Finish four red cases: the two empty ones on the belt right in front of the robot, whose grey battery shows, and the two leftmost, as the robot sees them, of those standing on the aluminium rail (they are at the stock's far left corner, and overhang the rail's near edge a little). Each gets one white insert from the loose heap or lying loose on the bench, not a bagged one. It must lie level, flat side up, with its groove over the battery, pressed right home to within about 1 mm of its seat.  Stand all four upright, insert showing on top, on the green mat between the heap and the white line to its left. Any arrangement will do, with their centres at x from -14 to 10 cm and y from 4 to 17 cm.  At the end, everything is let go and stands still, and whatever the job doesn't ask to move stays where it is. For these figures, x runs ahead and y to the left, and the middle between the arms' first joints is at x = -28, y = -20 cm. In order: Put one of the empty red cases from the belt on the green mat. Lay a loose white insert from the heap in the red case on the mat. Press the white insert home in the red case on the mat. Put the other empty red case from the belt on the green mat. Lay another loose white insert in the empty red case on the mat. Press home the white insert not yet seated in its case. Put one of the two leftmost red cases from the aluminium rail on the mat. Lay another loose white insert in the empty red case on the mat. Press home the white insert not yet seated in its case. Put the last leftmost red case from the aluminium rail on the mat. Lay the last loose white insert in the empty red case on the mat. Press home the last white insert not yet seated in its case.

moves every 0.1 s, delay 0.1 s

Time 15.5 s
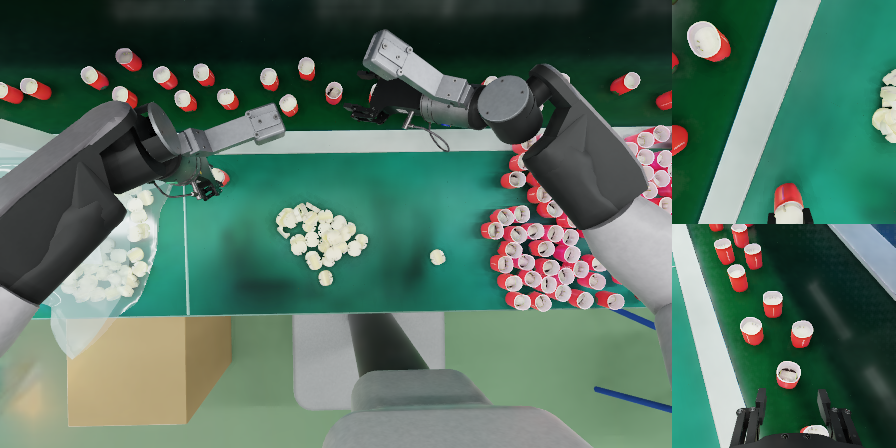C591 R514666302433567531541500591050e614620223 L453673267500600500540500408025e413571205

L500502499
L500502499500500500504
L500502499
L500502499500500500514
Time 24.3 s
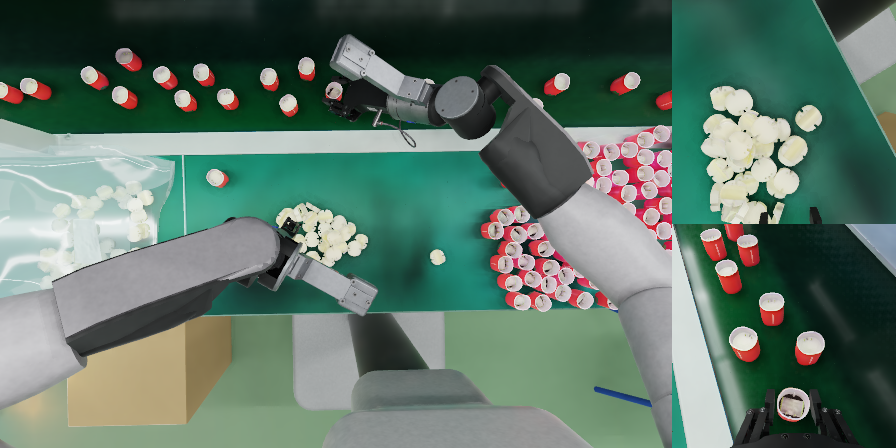C591 R504678306433567531541500591031e602622226 L485672238500600500453500412037e416571211

R500500500500500500490 L510501494501479500500
R500498500500500500490 L511504493504478499500
R500496500500500500490 L511506493505479498500
R500488500 L507508493506487498500
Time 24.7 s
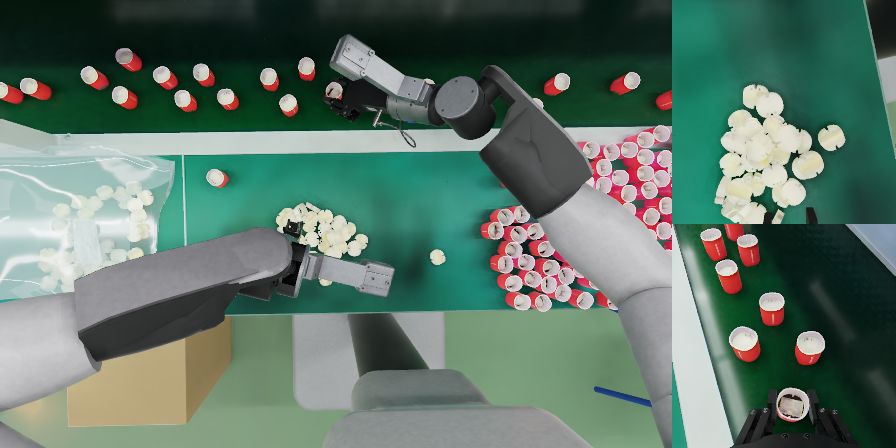C591 R504678306433567530541500591029e602621226 L488673237500600505480505402033e417576211

R501481501 L504509495508494498500
R501474502 L501510495506498499500
R501471502 L500510495504499499500
R500476502 L499509498
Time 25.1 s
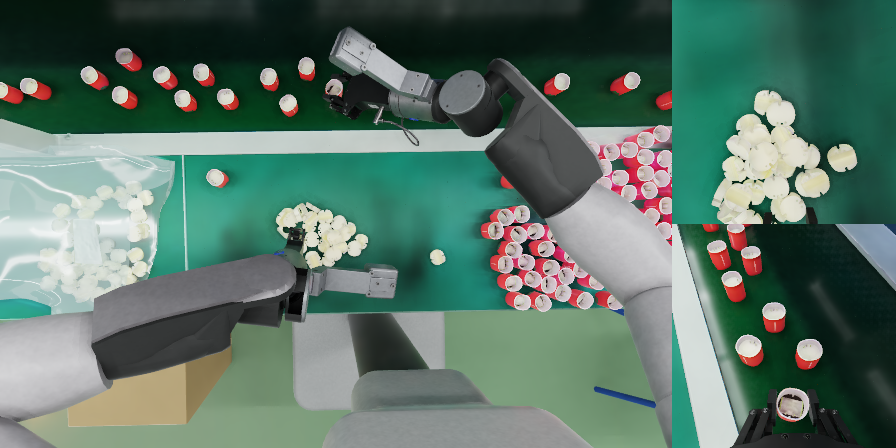C591 R504671305433568530541500591029e604620227 L490677236502599516488516402033e416582208

R500482502 L499509498
R501491501 L499507500
R501495501 L500506500
R501498500 L500504500
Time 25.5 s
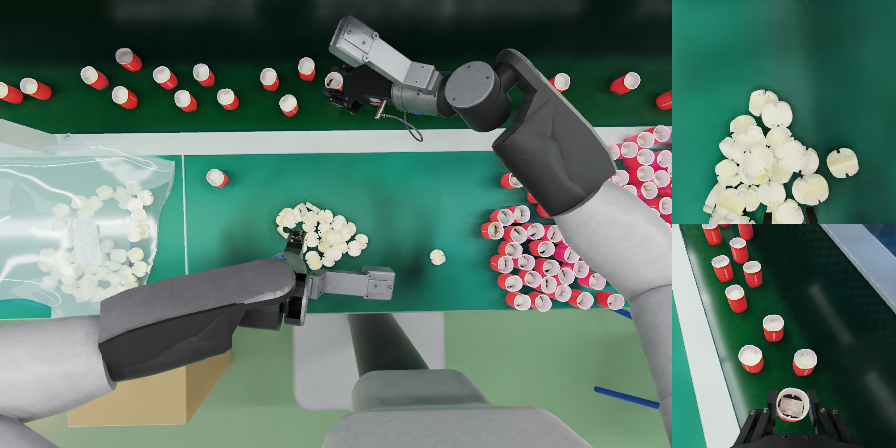C591 R504665306433567531541500591029e605619228 L490679236502599516489517402033e416584207

R500498500 L500502500
R500498501
R501498501
hold
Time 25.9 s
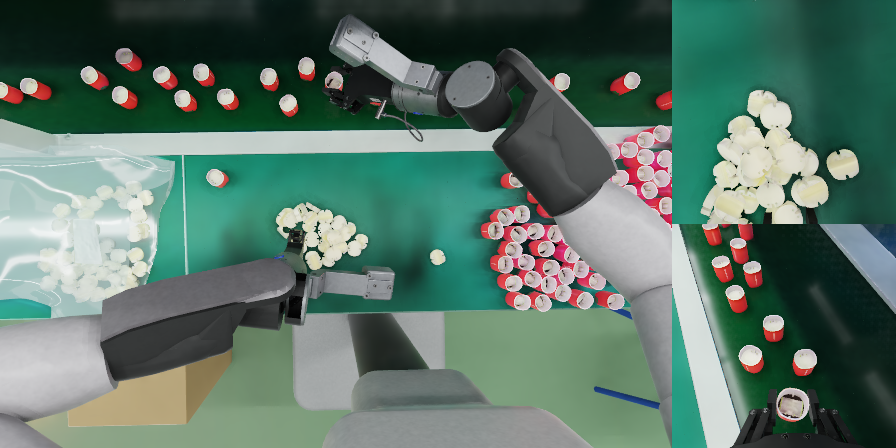C591 R504665306433567531541500591029e605619228 L490680236502599516489516402033e416584207

hold
hold
hold
L500500500501500500485
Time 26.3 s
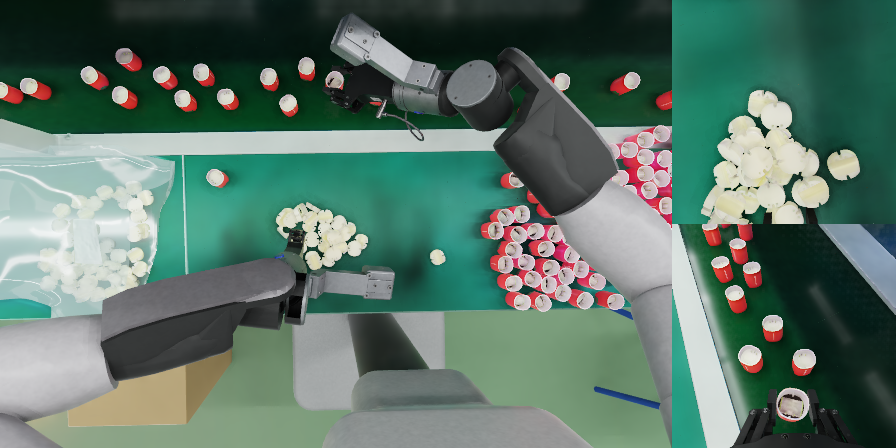C591 R504665306433567531541500591029e605619228 L490680236502599516489517402033e416584207

L500500500500500500485
L500500499500500500490
L499500500500500500494
L500500500500500500494
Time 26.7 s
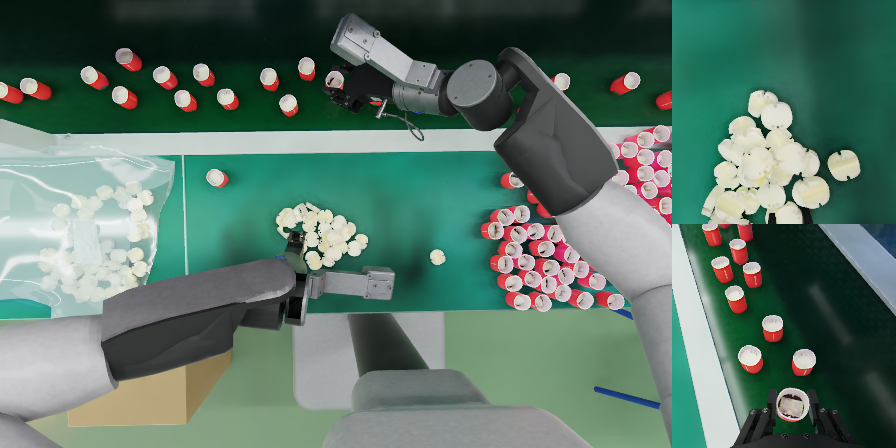C591 R504665306433567531541500591029e605619228 L490680236502599517489517402024e416584207

L500500500500500500494
L500500500500500500504
hold
L500498500
L500496500499500501500
L499488500496500501500
L501480501494500500500
L500473504493500500500
L498470505492499501500
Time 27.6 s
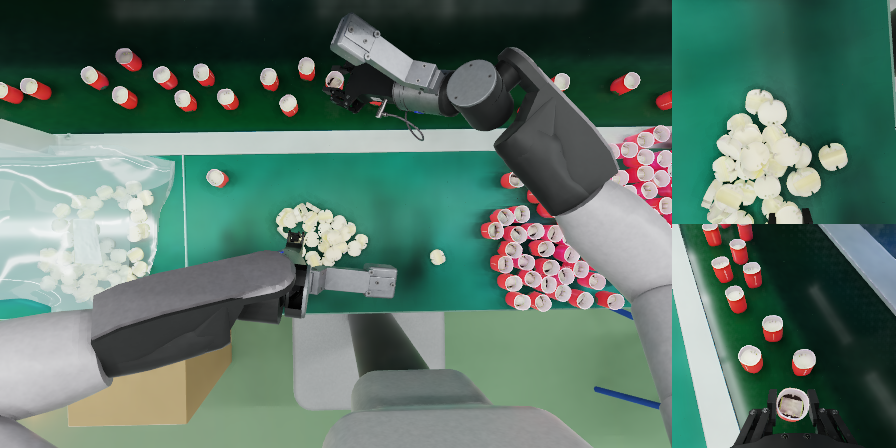C591 R504665306433567531541500591029e605619228 L489675234501600508489508401024e416580208

L484476512495494500500
L472483516498490500500
R497500497 L451491518499483501500
R495500495 L440496520500479500500
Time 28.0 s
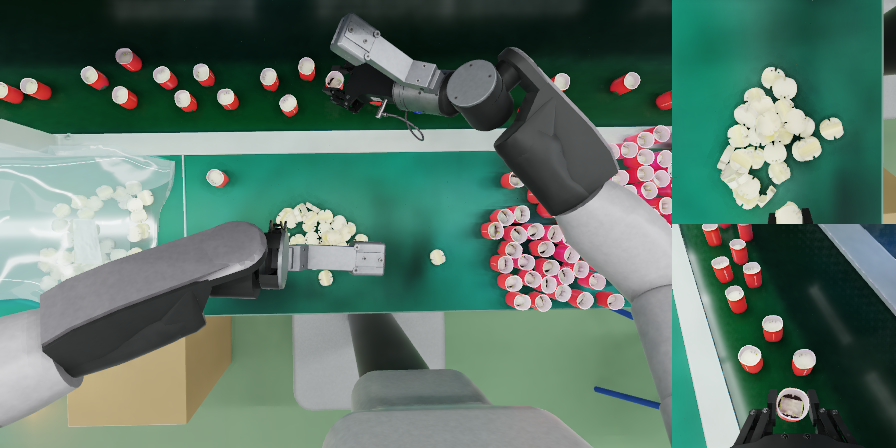C591 R504665306433567531541500591029e605619227 L481667237500600500499500400024e413574204

R483501481500498500490 L431499522500475500500
R472502469500496501490 L429499521500474500500
R458502454500494501490 L429499522501475501500
R453503447499494500490 L431499522501476501500
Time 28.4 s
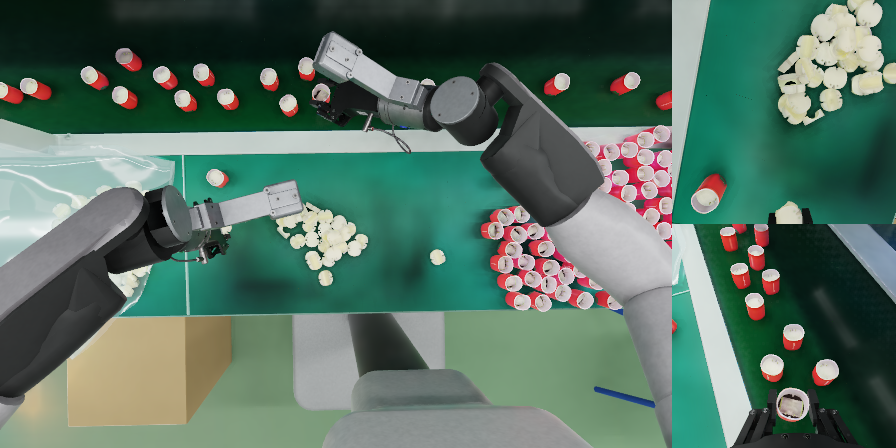C591 R497664299432567529539499592029e602621226 L455666246500600499532499405024e408571188

R447501442499492500490 L441499519501479500500
R448501443500492500490 L450499516501482500500
R448501443500493501490 L469499509500490501500
R449501442499493501490 L484499505500495501500
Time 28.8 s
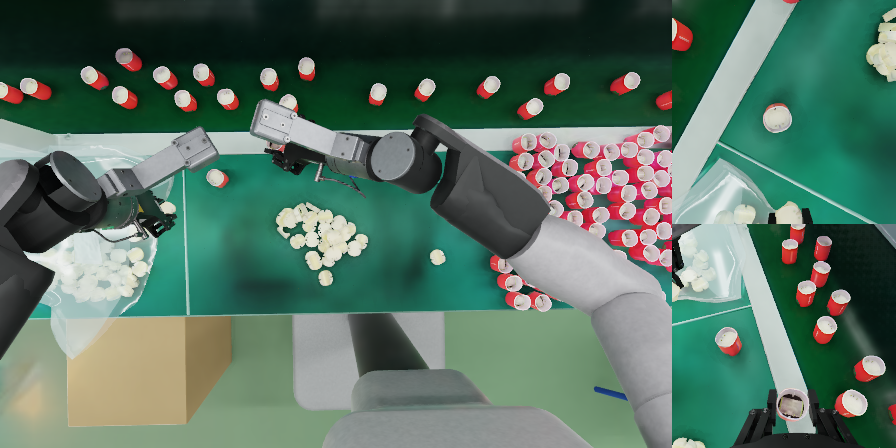C591 R477665278430567523530499595029e593626223 L434667253500600500556500417024e407570182

R450501443499493500490 L496499503
R451500445500494500490 L498499503
R460503455500495501490 L500499502
R470507465499496501490
